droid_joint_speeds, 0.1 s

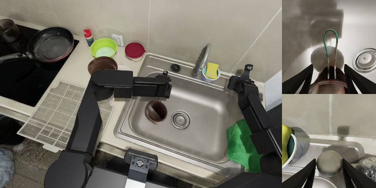R joints -75 53 77 -77 -81 -24 39, 750 -388 90, 76 -1 -65, -1 -100 0, 48. L joints 85 -6 -97 79 110 70 -60, 610 -11 4, 9 0 -100, -4 -100 0, 57. Torso joints 60. Base. Camera 151 -12 860, 45 11 -88, 24 -97 0

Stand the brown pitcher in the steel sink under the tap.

[0.00, 0.00, 0.00, 0.00, 0.00, 0.00, 0.00, 0.59, 0.44, -0.18, 0.07, 0.45, 0.15, 0.25, -0.23, 0.52, 0.000, 0.000, 0.000, 0.00]
